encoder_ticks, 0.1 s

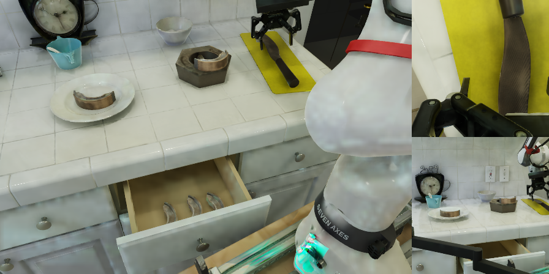R joints -25 26 1 -107 -14 127 16, 540 -289 246, -17 -13 -98, 51 84 -20, 87. Camera -130 374 714, 62 -38 -69, -51 -86 1
1758,2340,2057,831,1887,3497,2225,87

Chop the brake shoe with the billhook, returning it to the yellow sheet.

1756,2334,2058,794,1905,3530,2252,88
